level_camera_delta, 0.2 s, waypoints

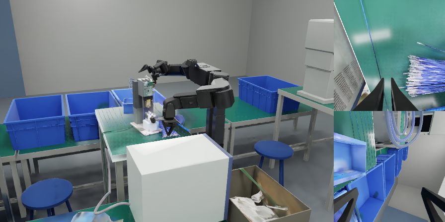R -173 499 2055, -87 37 -32, -35 -93 -13, 99. L 9 689 1516, -2 100 -1, -19 1 98, 10. Camera 739, 0 34 94, 100 0 0

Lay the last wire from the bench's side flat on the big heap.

L487492485500492501501
